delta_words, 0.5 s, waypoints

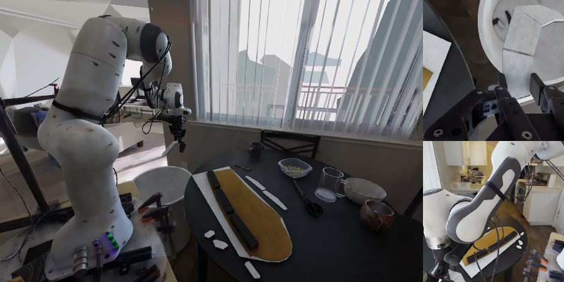R -210 417 994, -1 100 0, -76 -1 65, 32. Camera 627, 0 39 92, 100 0 0

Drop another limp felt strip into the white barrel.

R left 92 down 5 away 49 tipright 1 close 32
